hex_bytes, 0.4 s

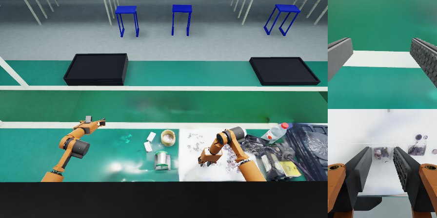R 234 905 270, 0 100 -1, 100 0 1, 30. L -397 798 502, -1 66 75, 100 -1 1, 72. Base. Camera 925, 0 81 59, 100 0 0

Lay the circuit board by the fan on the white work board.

8107E07B080882C7EC940800800800800800800007800800800
